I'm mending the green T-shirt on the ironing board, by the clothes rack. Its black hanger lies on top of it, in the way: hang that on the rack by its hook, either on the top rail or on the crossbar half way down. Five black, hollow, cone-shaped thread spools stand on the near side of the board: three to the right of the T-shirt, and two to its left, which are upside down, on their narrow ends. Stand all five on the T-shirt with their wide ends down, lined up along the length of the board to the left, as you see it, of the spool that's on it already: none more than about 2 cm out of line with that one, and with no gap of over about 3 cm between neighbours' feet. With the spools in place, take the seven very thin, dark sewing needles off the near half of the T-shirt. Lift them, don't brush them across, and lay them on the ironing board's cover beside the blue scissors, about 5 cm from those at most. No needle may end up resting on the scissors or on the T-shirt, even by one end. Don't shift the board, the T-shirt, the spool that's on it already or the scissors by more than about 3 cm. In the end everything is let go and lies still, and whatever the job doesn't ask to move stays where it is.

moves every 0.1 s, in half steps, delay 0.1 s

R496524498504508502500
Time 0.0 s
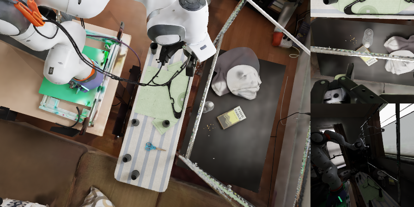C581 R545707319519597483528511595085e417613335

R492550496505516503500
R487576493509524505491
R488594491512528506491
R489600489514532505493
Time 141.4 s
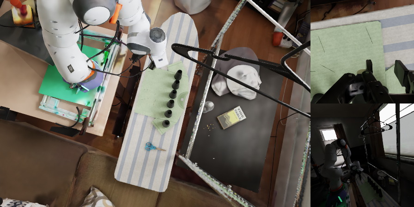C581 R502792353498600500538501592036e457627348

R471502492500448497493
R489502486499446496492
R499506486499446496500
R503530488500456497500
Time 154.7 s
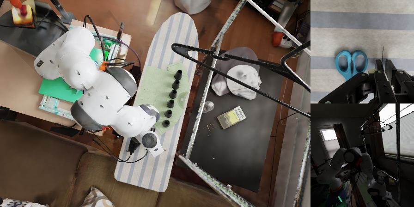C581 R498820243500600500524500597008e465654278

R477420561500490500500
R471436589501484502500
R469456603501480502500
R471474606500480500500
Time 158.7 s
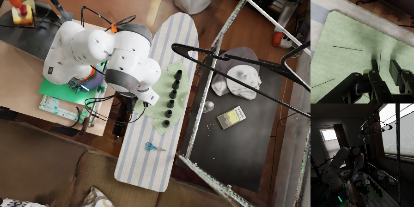C581 R488822306499600501484499599021e484655308

R504508499
hold
hold
hold
R500502500500500500479
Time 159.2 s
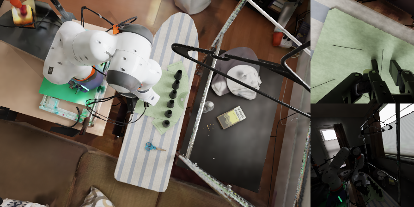C581 R489823306500600500484499599021e485656308

R500502500500500500479
R500502503500500500482
R499502506500500500492
R498502504
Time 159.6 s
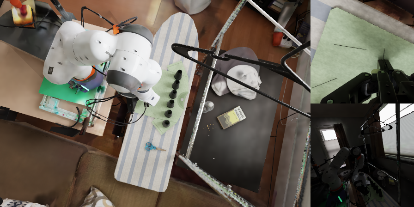C581 R489823306500600500484500599001e484655308

R498502504
R498502504
R498502504
R498502504
R498502504
R498502504
R498476504
R498450504
R501430472500506500499
R500410439501512502499
R496418411501516502499
R491432395502518503499
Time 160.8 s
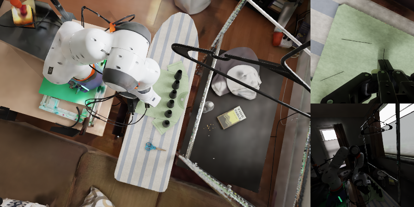C581 R492818300501600499488501599001e480651306

R487450393502518503499
R486466417502512503499
R493474419502510503499
R499478417502510503499
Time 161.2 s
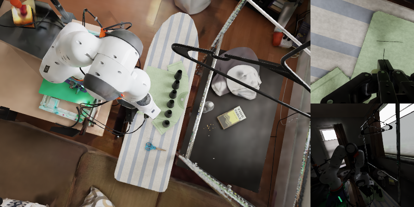C581 R491814286501600499498501600001e473646298

R504478408502512503499
R504478421501508502499
R507478418503508500499
R510478419504510502499
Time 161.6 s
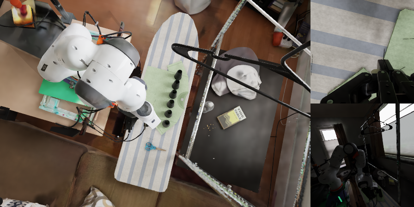C581 R492813274501600498506501600001e469645292

R514480410504510502499
R512480425504508502499
R519482424503508500499
R525486425504508502499
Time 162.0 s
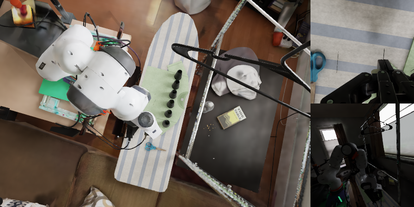C581 R495812262500600498513502599001e465646287

R531488417504508502499
R527492431504506502499
R534496430506508501499
R540498431506508501499
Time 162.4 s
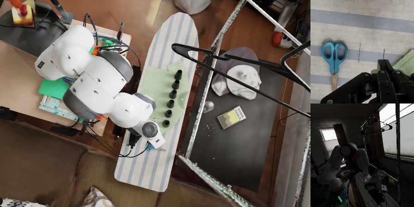C581 R499811251500600498518502598001e464647283

R550500425506510501499
R543498438504508499499
R538512448504508499499
R531524458506508501499
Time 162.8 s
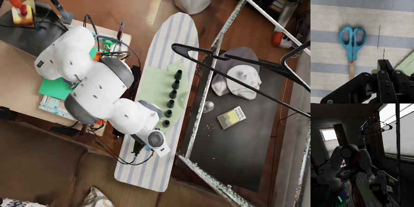C581 R506812241500600497521502598001e464651280

R526528465506508501499
R519532475506506501499
R510530484506506501499
R504526492506504501499
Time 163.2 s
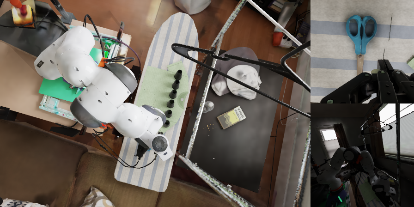C581 R509817237500600498522502597001e466656278

R501514494504504499499
R501508494504504499499
R502506493504504499499
R502504493503504498499
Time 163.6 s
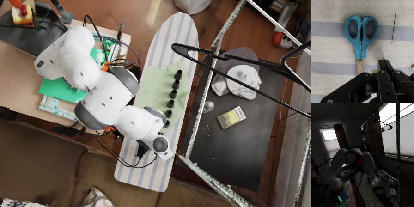C581 R509821237499600499522502597001e467659277

R502506493503504498499
R501508494
R502504493
R502498493
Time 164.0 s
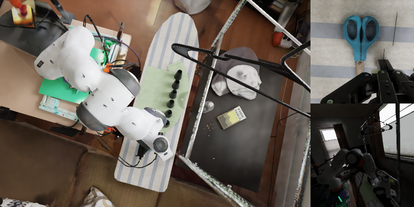C581 R509823238498600499522501597001e468661276

R504494492
R504490492
R504488492
R502488493
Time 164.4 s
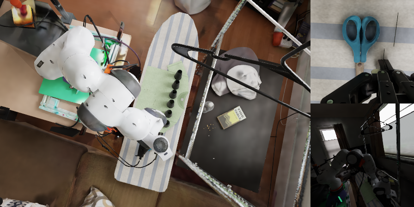C581 R509824237498600499523501597001e468662276

R501488494
R500490497
R500490500
R500492500
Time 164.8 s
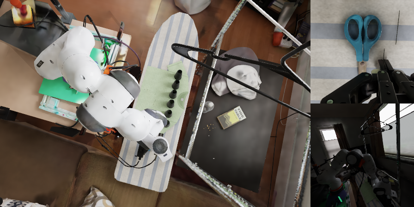C581 R509823236500600500525500597001e467662275

R500492503
R498494504
R497496505
R494498505
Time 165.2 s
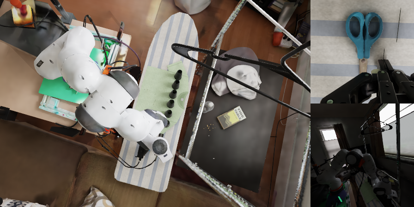C581 R510823236501600500524500597001e467661275

R494498505
R494498505
R495498504
R497498502
hold
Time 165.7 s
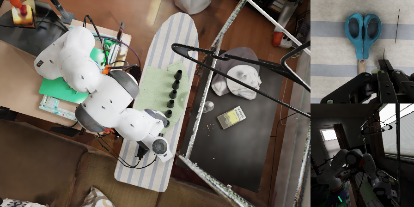C581 R509823237500600500524500597001e467661275

hold
hold
hold
R498500501501500502514
R498500501501500502507
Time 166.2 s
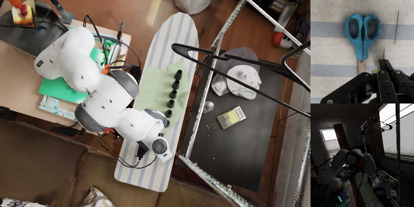C581 R509822237500600500524500597003e467661275

R500500500500500500505
hold
hold
hold
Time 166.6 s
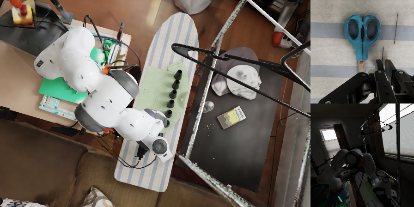C581 R509822237500600500524500597007e466659276

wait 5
R500476500
R500452500
R480434526500510500500
R459424555501520502500
R442442581501528502500
R436460593501532502500
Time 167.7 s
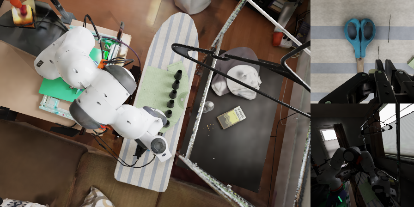C581 R506814240500600501530499595007e465653279

R437478595498534501500
R453488570497526500500
R462492568497530500500
R472492571496534501500
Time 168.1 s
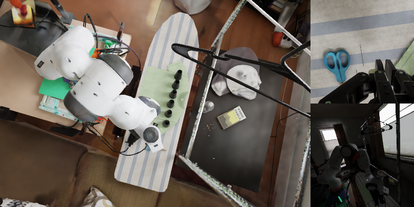C581 R498812253499600502542498591007e464647284

R476494573494536499500
R487494581494540499508
R497494586494544499508
R503494572496538498505
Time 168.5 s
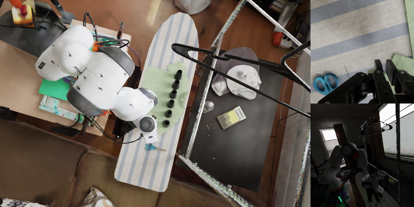C581 R494813265499600502558499582015e467645289

R515494574496540498505
R522494577496544498505
R524494563496538498500
R527502567496538498500
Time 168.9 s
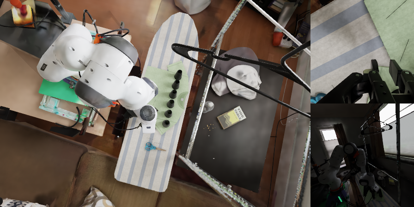C581 R496813277499600501572500569021e470645295

R528508565498538497500
R522508551498532497500
R517524532498522497500
R511538514497516500500
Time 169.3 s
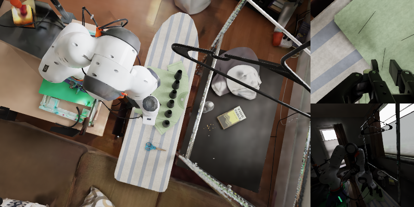C581 R499813286499600501581500559021e473645299

R508548504497512500500
R510552500497508500500
R516550498498506497500
R520544497498506497500
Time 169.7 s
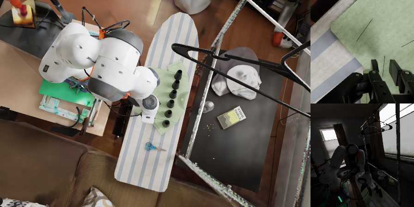C581 R497817287498600501582501557021e476648299

R522540498498506497500
R520536497498506497500
R520532497498506497500
R520532497499506496500
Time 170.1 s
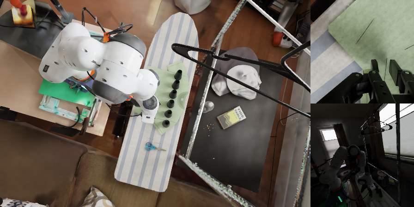C581 R497820287498600501583501556021e477651298

R520530497499506496500
R520530497499504496500
R519528498499504496500
R519524498499506496500
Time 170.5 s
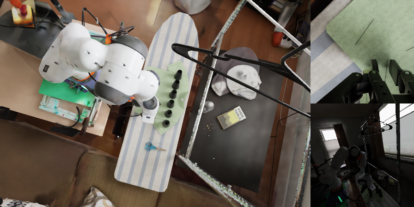C581 R497822287498600500583501556021e478653297

R519520498500506497500
R518518496500506497500
R519516495500506497500
R518516496
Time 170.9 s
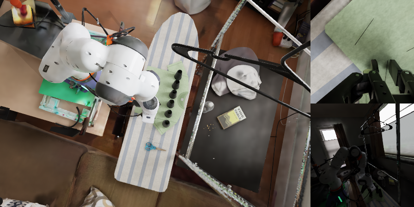C581 R498822286499600500583501556021e479654297

R514516499
R510512500
R506508501
R504508499
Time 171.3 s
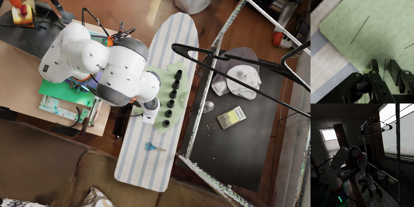C581 R499823286499600501584500554021e479655297

R504508499
R504508499
R504508499499498498479
R504508499499498498479
R502510499499498498483
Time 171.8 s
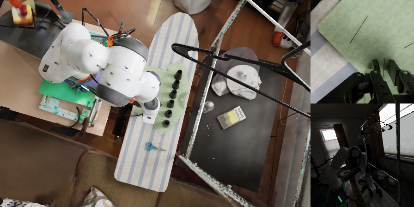C581 R500823287500600500584500554008e479655296

R498510497500498500492
R497508500
R497508500
R497508500
R497508500
R497508500
R497508500
R497508500
R497486500
R497464500
R492440483500490500499
R488416469500480500499
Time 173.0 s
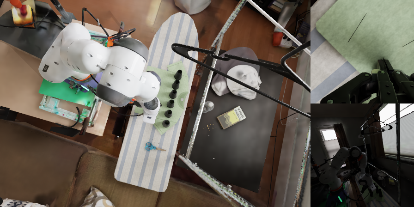C581 R501822286501600500584499554001e478653296

R475420446500466503499
R460432430501454504499
R453448420502448506499
R450462417504444505499
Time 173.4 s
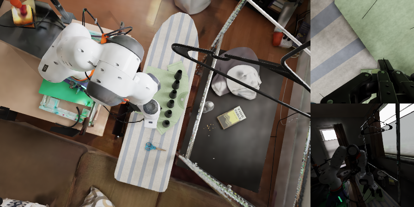C581 R500815276502600499574500567001e473649294

R456470418504442505499
R466472418502442503499
R478476413502442503499
R489478412501442504499
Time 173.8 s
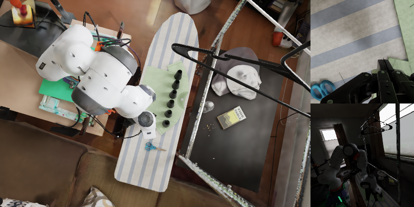C581 R494814263501600500554500584001e466647286

R501482410501444504499
R510488416501448504499
R510492439501460504499
R506514459501470504499
